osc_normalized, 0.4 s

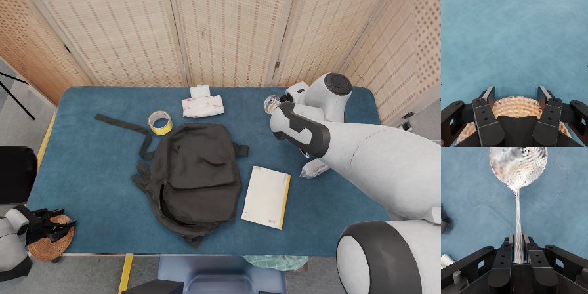R 667 -197 111, 17 11 -98, 57 -82 1, 11. L 275 573 21, 49 -26 -83, -47 -88 0, 58. Camera 216 2 888, 41 5 -91, 10 -99 -1

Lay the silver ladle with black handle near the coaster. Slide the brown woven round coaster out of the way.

[0.000, 0.000, 0.000, 0.000, 0.000, 0.000, 1.00, -0.082, 0.049, 0.000, -0.001, 0.002, 0.003, -0.36]
